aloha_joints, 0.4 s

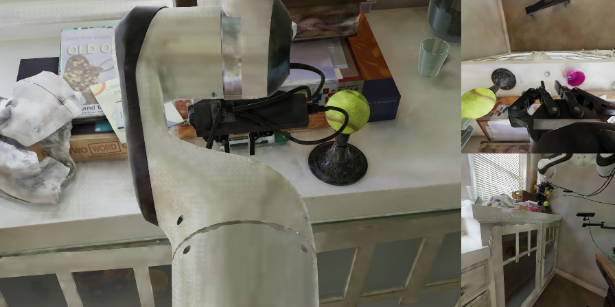R joints -18 28 -2 -61 -1 96 -5, 678 -242 86, 7 -5 -100, 24 97 -4, 33. Camera 88 -14 770, 63 -23 -74, -34 -94 0
[-0.306, 0.487, -0.033, -1.073, -0.025, 1.670, -0.087, 0.37]

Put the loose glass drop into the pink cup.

[-0.319, 0.487, -0.027, -1.065, 0.011, 1.646, -0.130, 0.38]
